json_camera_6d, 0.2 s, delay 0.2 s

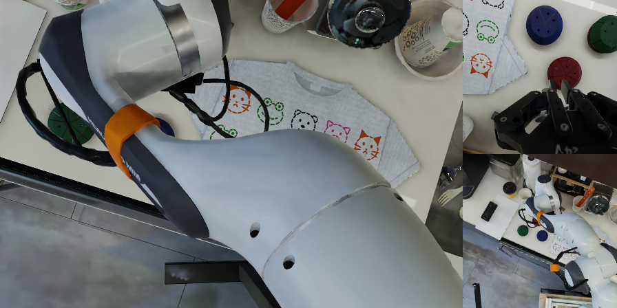R -137 -141 727, -14 22 97, -99 -8 -13, 17. Camera 1010, 15 -1 -99
{"arm": {"position": [-0.137, -0.141, 0.727], "rotation": [-0.044, 0.973, -0.227, -0.989, -0.075, -0.129], "gripper": 0.017}}

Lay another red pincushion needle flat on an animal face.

{"arm": {"position": [-0.163, -0.147, 0.730], "rotation": [-0.010, 0.966, -0.260, -0.987, -0.051, -0.151], "gripper": 0.017}}
